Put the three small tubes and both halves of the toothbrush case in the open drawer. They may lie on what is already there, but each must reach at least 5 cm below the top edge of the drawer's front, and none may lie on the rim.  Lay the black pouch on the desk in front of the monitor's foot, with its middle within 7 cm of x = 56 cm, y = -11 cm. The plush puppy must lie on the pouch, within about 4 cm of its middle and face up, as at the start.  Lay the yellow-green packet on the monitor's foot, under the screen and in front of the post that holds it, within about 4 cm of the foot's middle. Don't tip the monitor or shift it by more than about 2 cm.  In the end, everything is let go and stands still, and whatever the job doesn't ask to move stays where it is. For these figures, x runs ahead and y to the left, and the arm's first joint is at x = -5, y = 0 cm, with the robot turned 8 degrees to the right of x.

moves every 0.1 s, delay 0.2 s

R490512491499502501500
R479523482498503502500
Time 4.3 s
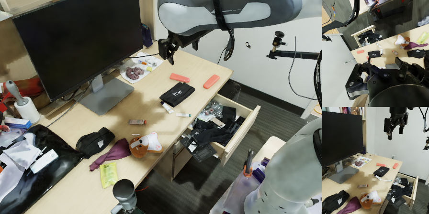C546 R516606412516596522417525450087e588530310

R463541469496506504500
R451554460496507505500
R445561455495508506500
R444564454495509506500
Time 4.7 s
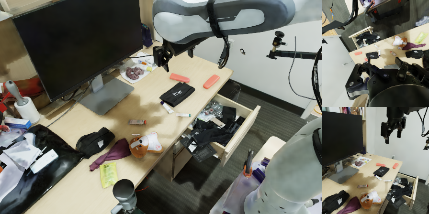C546 R511613406515597520415523452087e586530311

R444563454494510506500
R444563455494510506500
R443562455494510506500
R443562455494510506500
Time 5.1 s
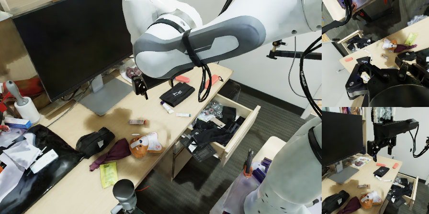C546 R494631392512598514411517458087e580529317

R443563455494510506500
R443563455494510506500
R443565456493509506500
R442565457494509505500
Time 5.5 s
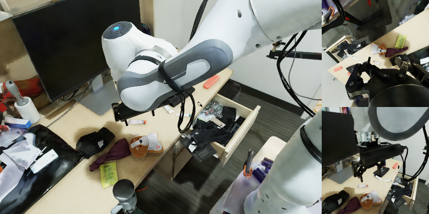C546 R478650379508599509407510465087e569530326

R449571465494509505500
R455577473495509505500
R457573476496506503500
R456566476498504501500
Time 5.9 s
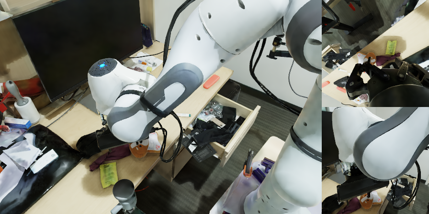C546 R466667366503600503404504471087e557534335

R458546479
R460529482
R471514491
R480505500
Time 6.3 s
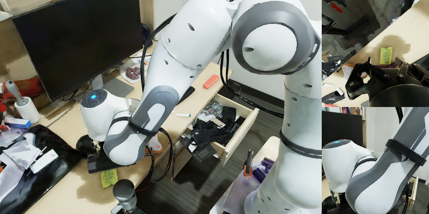C546 R455688357501600499403501475087e541544345

R489500505
R494499507
R496499506
R496499505
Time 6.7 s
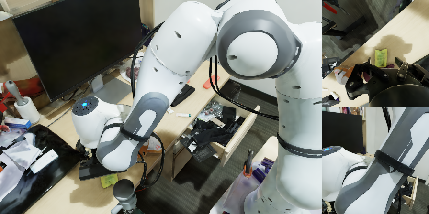C546 R450691354501600498403500476087e536547346

R497500503
R498500501
hold
hold
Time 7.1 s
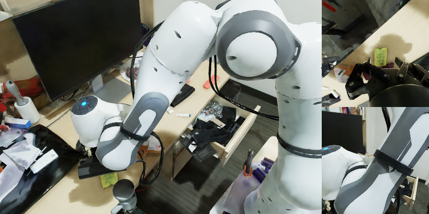C546 R449690355500600500403500476087e536547346

hold
hold
hold
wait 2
R501512500
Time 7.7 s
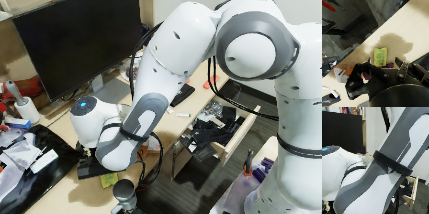C546 R449690355501600500403501476087e536547346

R501523500
R502534500500499501500
R499540499
R497538498
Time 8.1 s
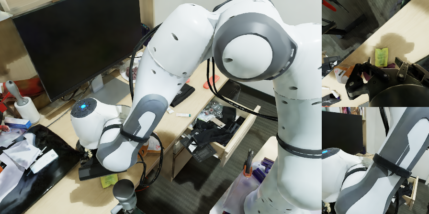C546 R450693356502600501403502476087e534549347

R495533498
R494524499
R493517499
R493511499
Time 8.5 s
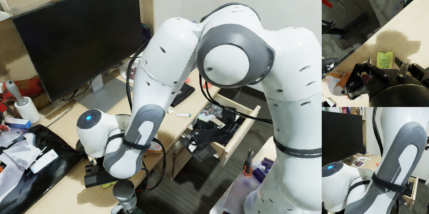C546 R452704356503600501403503475087e529554349

R493507499
R495505499
R496505498
R496505498
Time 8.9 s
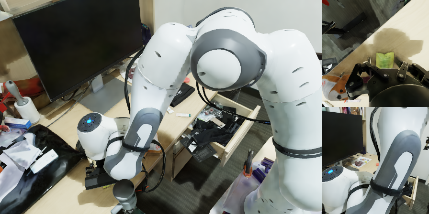C546 R451706356502600501403502475087e527556349

R496505498
R496505498
R498505498
R499505498499500501460
R500504498499499501460
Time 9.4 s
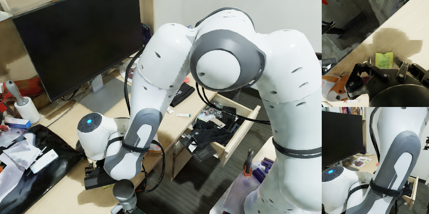C546 R450707356501600501403501475087e527556349

R502503498499500500460
R504504497498500500460
R505507496498499500460
R505507496498499500460
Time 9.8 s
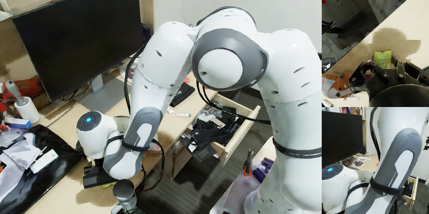C546 R449705356500600502403500475064e528555349

R505507496498500500460
R505507496498500500460
R505507496
R505507496
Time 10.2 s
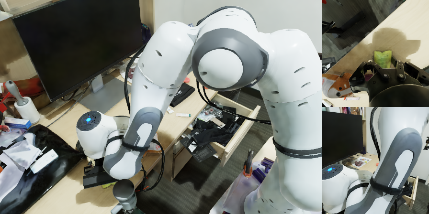C546 R449705356500600502403500475063e528555349

R505507496
R505507496
R505507496
R505507496
R505507496
R505507496
R505507496
R505507496
R505507496
R505507496
R505490496
R505472496
R505445501
R506419508
R510419536502493501490
R514429559507486503490
R519455577509483504490
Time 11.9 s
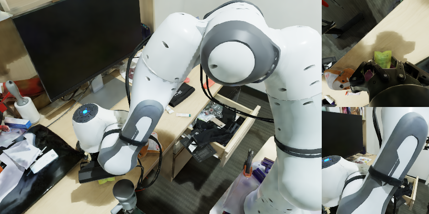C546 R446695358499600501403499476063e532551348

R522477585509481504490
R521491589509481505490
R516496589510480506490
R512498588510480507490
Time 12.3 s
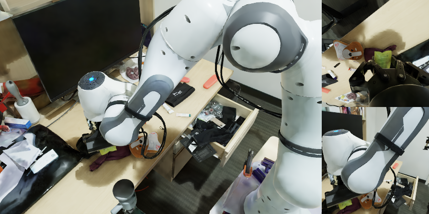C546 R447681377494599509407497464063e541545349

R507499587510479507490
R503502588510479507490
R500505591510479507490
R498511592510479507490
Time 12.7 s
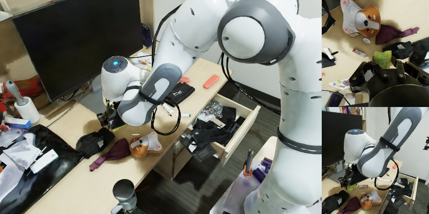C546 R452682408484597518416496446063e544548358

R497517592511479507490
R496521587510481507490
R495523581509482507490
R492518563507485506490
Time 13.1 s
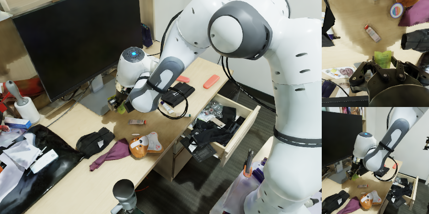C546 R455685435474594524428498431063e545555370

R490511549506488506490
R489502530504492505490
R489495516503494504490
R491490508502496502490
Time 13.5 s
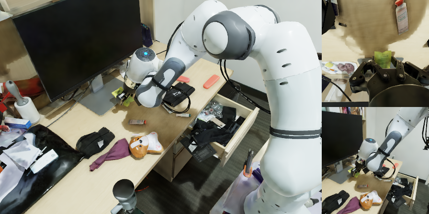C546 R456694453467591527437500422063e546567382

R493488505501497502490
R496488505501498501490
R498489505
R501491505
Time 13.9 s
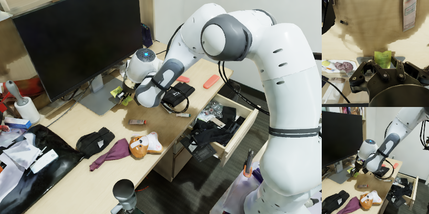C546 R454695455465590527439500421063e546569384

R502494503
R503497500
R502498498
R502499497
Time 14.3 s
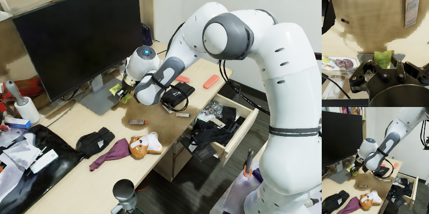C546 R453692457464589527440500420063e547569384

R501499497
R502499498
R502499499
R502498499
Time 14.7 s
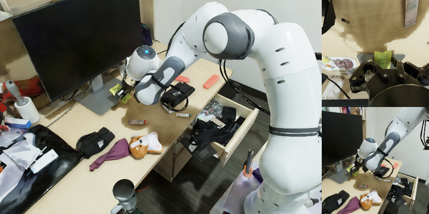C546 R453692456464589527440500420063e548569384

R502499499
R501499499
R501500498
R501500498
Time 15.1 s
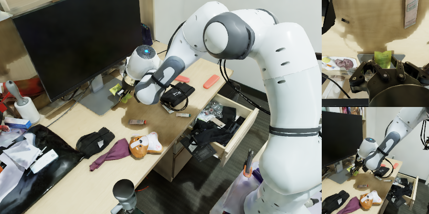C546 R453692457464589527440500420063e548569384

R501501498
R501500498
hold
hold
hold
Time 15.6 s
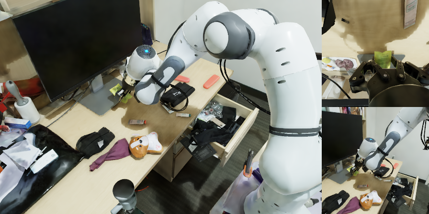C546 R453692456464589527440500420063e548569384

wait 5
R490503508
R481505514
R471508521
R462512526
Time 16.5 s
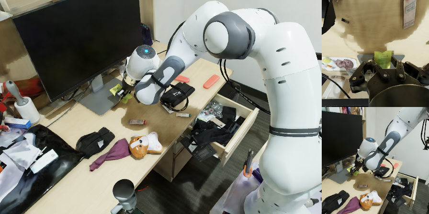C546 R453692456465590527440500420063e547569384

R457517530
R456521531
R460523530
R464524529
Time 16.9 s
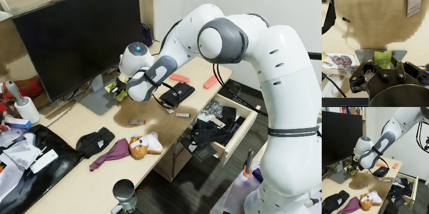C546 R446692460466590527440501420063e544573385

R470524526
R475523524
R481519519
R487515515
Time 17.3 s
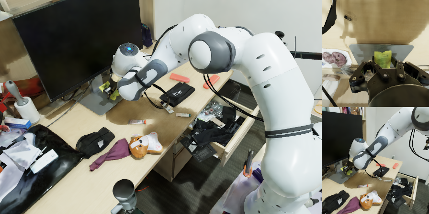C546 R438695465466590527440502420063e540582387

R491511512
R493509511
R495507509500500502517
R495507508499500502517
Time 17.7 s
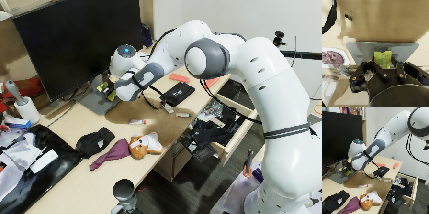C546 R435698467465590527440501420063e538587388

R496507508500500502517
R497504507500500502511
R499501506
R500499504
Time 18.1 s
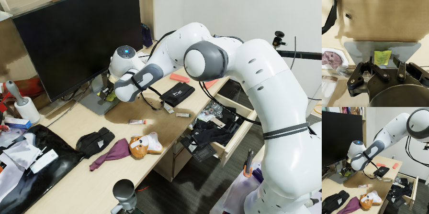C546 R434700468465589527440501420078e537590388

R501498502
R501498500
R500498498
R500499498
